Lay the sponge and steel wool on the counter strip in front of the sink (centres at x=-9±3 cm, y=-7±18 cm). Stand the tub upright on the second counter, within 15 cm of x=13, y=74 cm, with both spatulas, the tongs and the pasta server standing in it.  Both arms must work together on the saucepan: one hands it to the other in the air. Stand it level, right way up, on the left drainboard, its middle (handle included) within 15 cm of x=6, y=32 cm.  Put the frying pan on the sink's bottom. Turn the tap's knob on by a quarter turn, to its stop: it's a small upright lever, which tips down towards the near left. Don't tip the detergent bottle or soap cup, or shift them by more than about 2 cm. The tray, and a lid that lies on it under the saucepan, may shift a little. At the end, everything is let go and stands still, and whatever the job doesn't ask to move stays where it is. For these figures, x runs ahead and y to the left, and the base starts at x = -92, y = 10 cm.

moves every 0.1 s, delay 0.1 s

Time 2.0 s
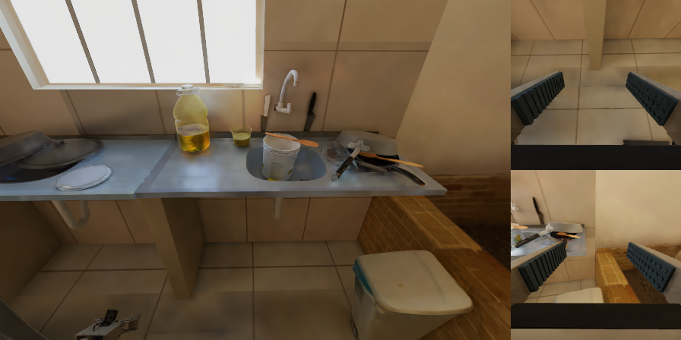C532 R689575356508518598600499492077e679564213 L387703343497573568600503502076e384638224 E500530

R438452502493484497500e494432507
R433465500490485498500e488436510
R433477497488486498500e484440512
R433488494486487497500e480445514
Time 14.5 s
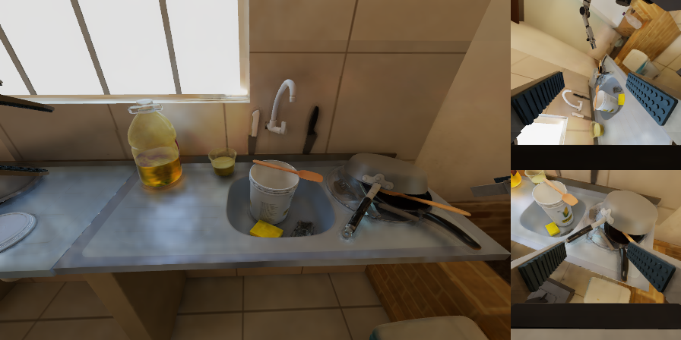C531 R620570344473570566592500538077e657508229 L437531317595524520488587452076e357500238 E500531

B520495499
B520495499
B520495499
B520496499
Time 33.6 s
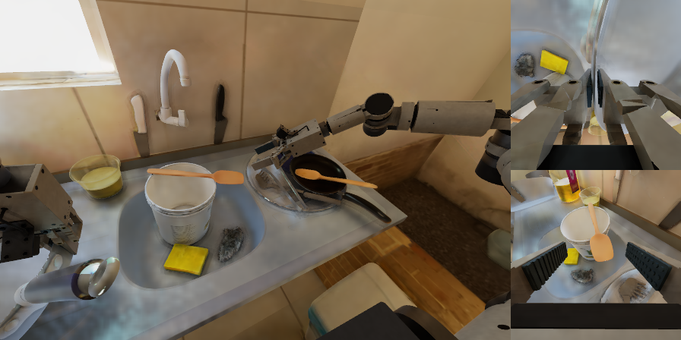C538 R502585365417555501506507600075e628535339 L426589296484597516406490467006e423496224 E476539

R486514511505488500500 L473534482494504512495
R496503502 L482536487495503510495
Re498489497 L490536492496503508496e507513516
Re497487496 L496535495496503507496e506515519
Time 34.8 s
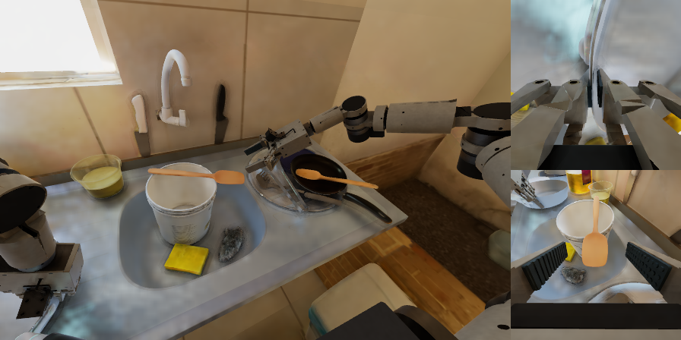C538 R497590369417556492491501600075e617535342 L415615289464593508409466477005e428504233 E476539

R494509499 L500500500500500500520
R487519498501501499500 L500500500500500500520
R486525496 L500499500500500500515
R487526496 Le489500503
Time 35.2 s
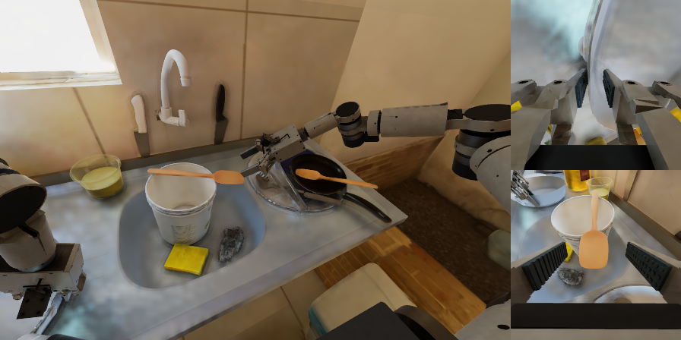C538 R494595369418556494492500600075e615537343 L415615289464593508409467476022e428504233 E476539

R490524497e488503502 L505487499e488496499
R494522498e489500501 L512475497
R498513499 L514463498
R500503500 L516457498
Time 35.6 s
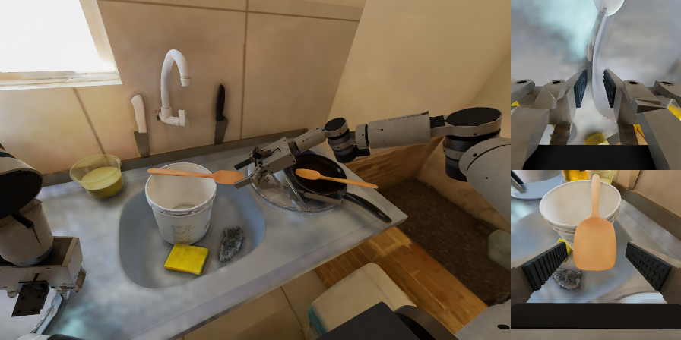C538 R490604368418556494492500600075e611540344 L419608288464593508409467476023e426502231 E476539

L509474499
L501493501
Le494500503
hold
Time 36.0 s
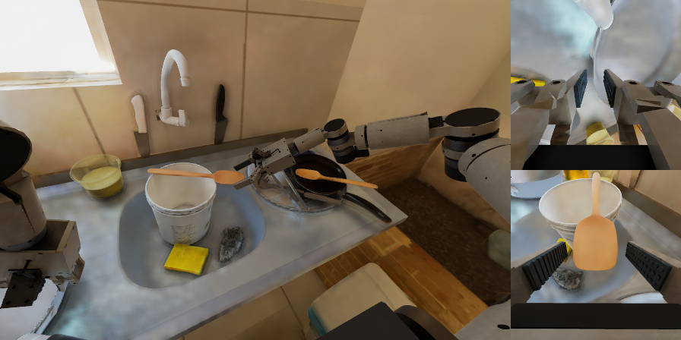C538 R490605368418556494492500600075e610540345 L422599288464593508409467477023e427500228 E476539

R500500500501500500460
R500500500501500500460
R500500500500500500460
R500500500500501500460
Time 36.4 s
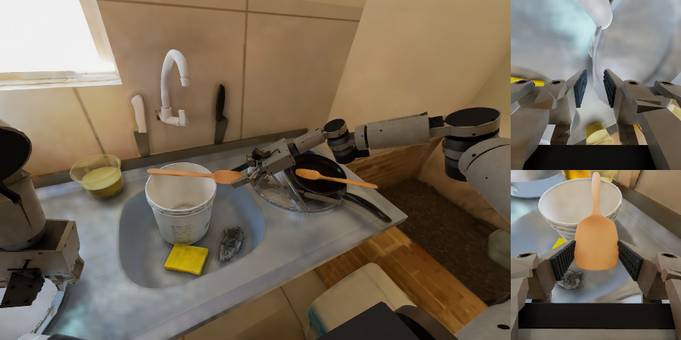C538 R490605368418557494492500600054e610540345 L422599288464593508409467477023e426500228 E476539

R500500500500501500460
R500500500500500500460
hold
hold
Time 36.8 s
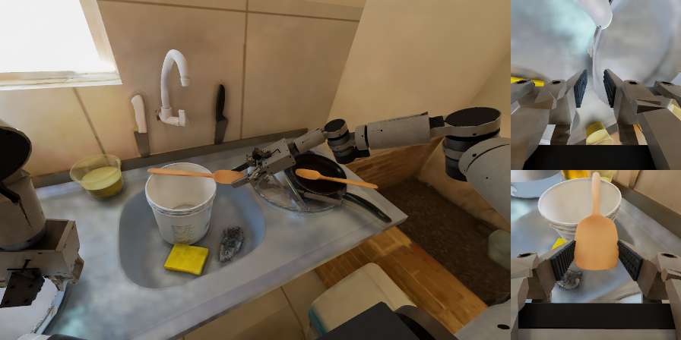C538 R490605368418557494493500600054e610540344 L422599288464593508409467476023e426500228 E476539

hold
hold
R500483500 L495490506504503497500
R501467500 L490480513508507493500
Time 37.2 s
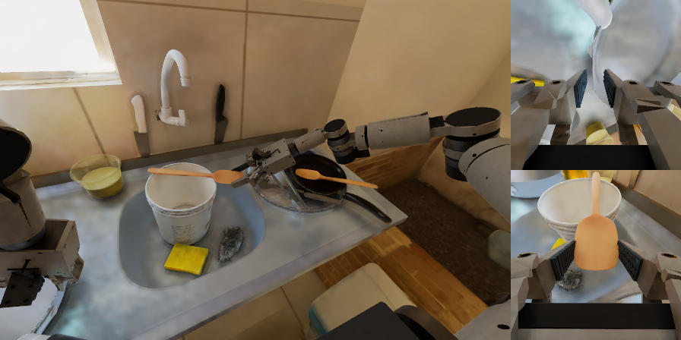C538 R490603368418557494493500600054e610538344 L421598289465593510408468477023e423499227 E476539

R500455499505497498490 L485470519511511490500
R498447497509495496490 L482463524514514488500
R496443494516492494490 L481460525515514487500
R495443492521488492490 L480459524515514487500
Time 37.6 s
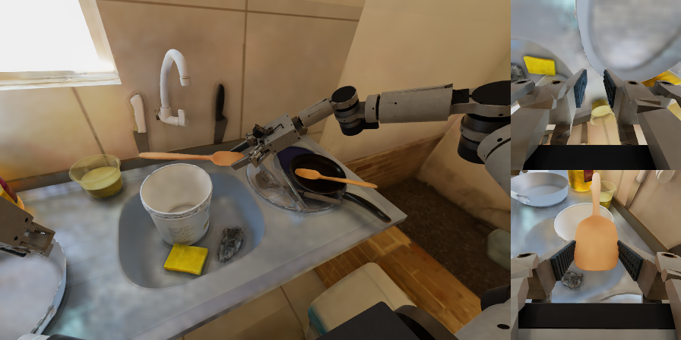C538 R490584366421561495486490599054e607524338 L414585298483593532402486490023e402493217 E476539

R494442491523487491490 L480459524516514487500
R494442491523487491490 L480460525516514486500
R494445491523487491490 L489478514508508492500
R494447491524487491490 L497495502
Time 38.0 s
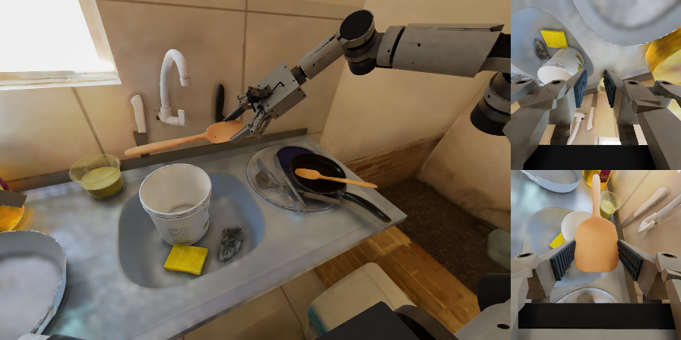C538 R488560363431572503464463586054e597507326 L406569308508585552400504509023e376496207 E476539

R494455492524486491490
R494462492523486491490
R494470493523487492490
R493477495523487492490
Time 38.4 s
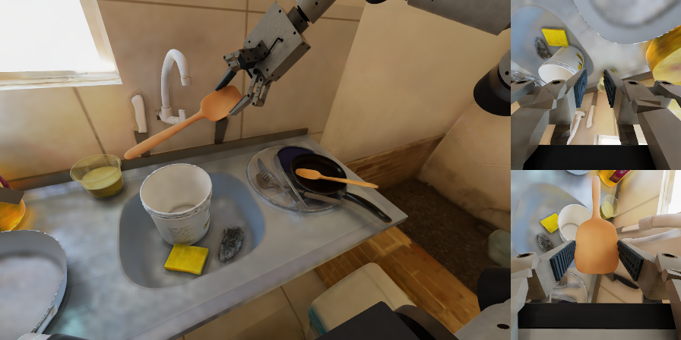C538 R486542360440578516442443558055e586498314 L406568308509585552401505509023e374496207 E476539

R494485495523487491490
R495491496523487491490
R495494496523487490490
R495495496523487490490
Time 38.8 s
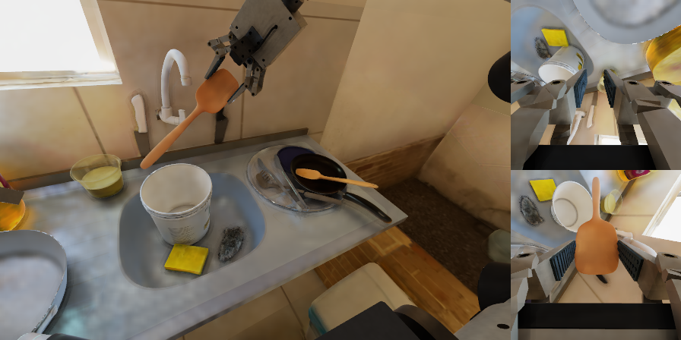C538 R483536358446578532425438523055e582494306 L406568308509585552401505509023e374496207 E476539

R495496496523486491490
R495496497523486491490
R495495497523487491490e501491478
R495495496523487491490e502491478
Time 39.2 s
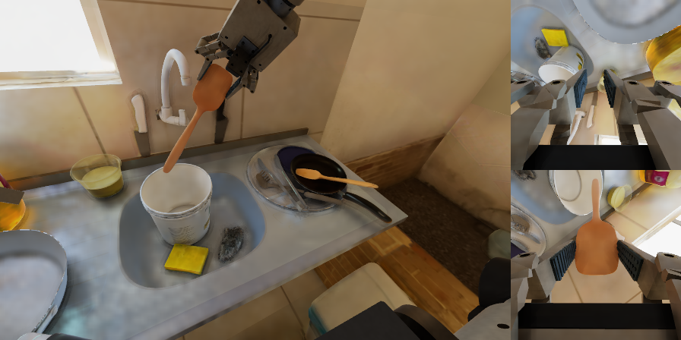C538 R481534357448571548416448485055e582490298 L406568308509585552401505509023e374496207 E476539

R496495497523487490490
R495495496523487490490
R497498497513493495490
hold
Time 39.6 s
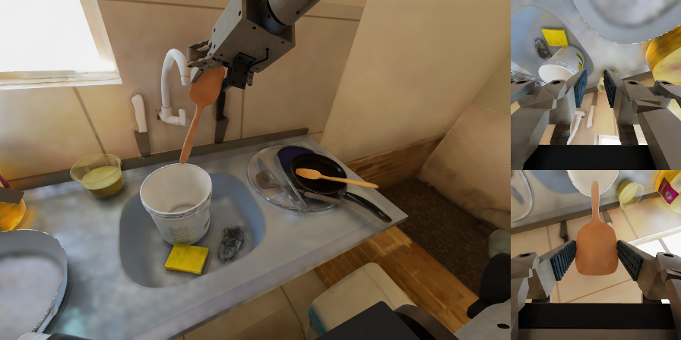C538 R479532356447560560416469456054e582488290 L406568308509585552401505509023e374496207 E476539

hold
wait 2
R495509489
R490518479
R488532485
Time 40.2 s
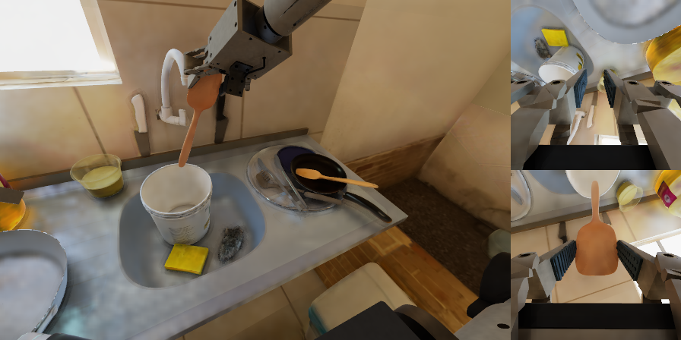C538 R477535353447560560416470455054e581487288 L406568308509585552401505509023e374496207 E476539

R487543494
R488548501
R488549505
R489549507
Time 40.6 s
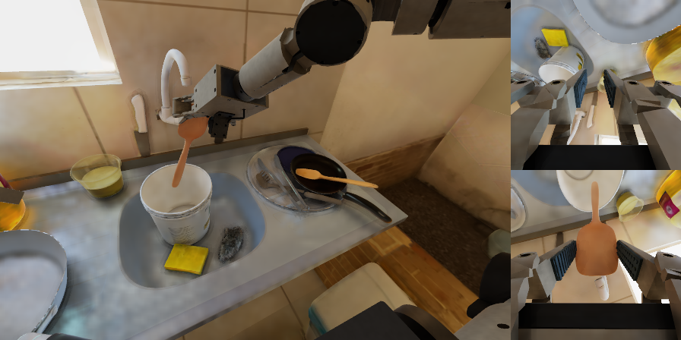C538 R471553351447559560416470455054e574489286 L406568308509585552401505509023e374496207 E476539

R489549507
R489549506
R489550506
R490543505
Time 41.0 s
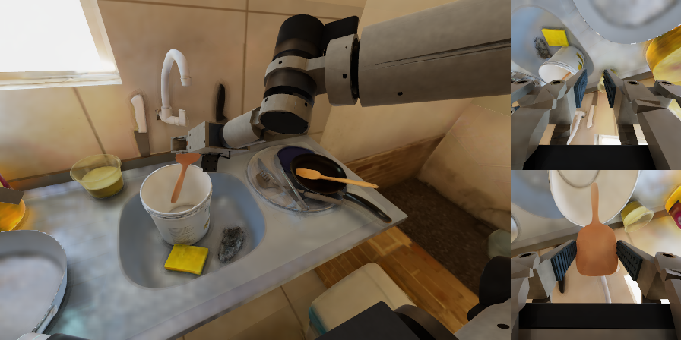C538 R466574354447559560416470455054e562495287 L406568308509585552401505509023e374496207 E476539

R492535504
R493529504
R494526504
R497514502
